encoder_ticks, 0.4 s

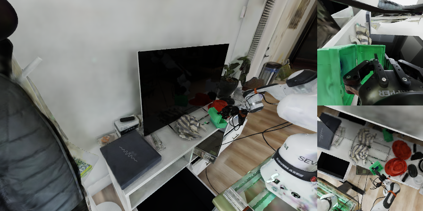R joints -76 80 36 -78 24 92 -48, 491 -216 622, 23 97 -10, 2 10 100, 20. Camera -28 632 1222, 75 -41 -52, -47 -88 2
1183,2960,2459,1166,2324,3095,1497,20

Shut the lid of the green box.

1182,2954,2459,1158,2323,3087,1501,20
